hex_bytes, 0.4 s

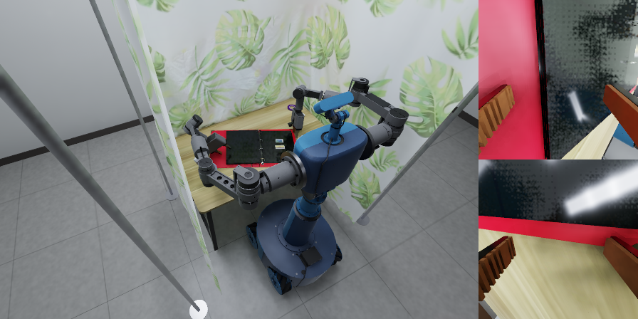R 373 1136 1147, 0 95 -31, -4 31 95, 68. L -87 1125 988, 63 75 17, 76 -65 2, 68. Camera 1166, 0 78 63, 100 0 0

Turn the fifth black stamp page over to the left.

8388037FF800800800000800800800800800800000
